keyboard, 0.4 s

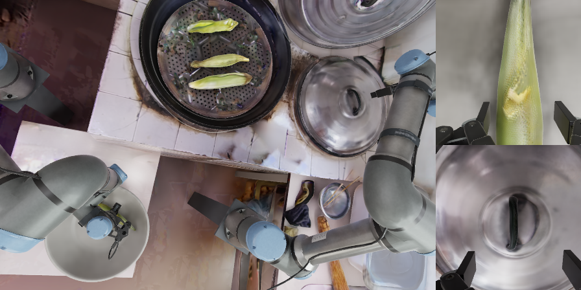R 926 803 268, 1 100 0, 95 0 30, 88. L -61 1325 -240, 9 99 -6, -56 0 -83, 68. Camera 1030, 31 95 6, 95 -31 0

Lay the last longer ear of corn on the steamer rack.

L> x40
